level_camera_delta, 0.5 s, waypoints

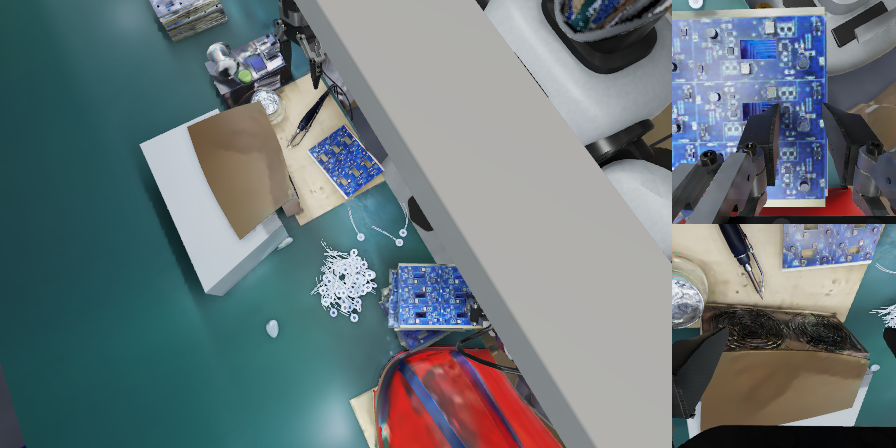R -72 695 485, 1 91 -42, 62 -33 -71, 97. L 280 767 36, 0 94 34, 100 0 -1, 30. Camera 912, 0 97 24, 100 0 0

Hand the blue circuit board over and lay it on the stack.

R500499498500500500501 L501503501500500500470
